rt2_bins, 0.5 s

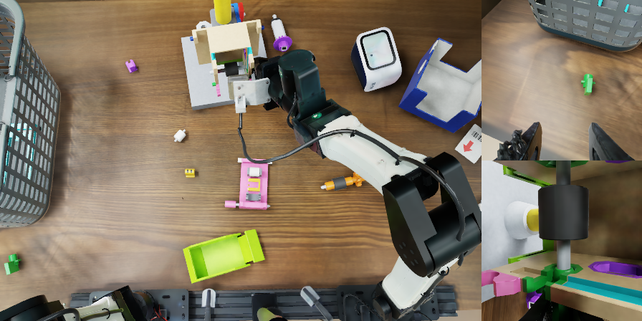R 479 -4 150, 77 41 -48, 50 7 86, 14. L -14 526 154, 71 31 -63, 37 -93 -4, 33. Camera 44 41 903, 29 0 -96, -2 -100 0

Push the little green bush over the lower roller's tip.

0 128 128 128 128 128 128 255 144 124 86 127 118 119 175
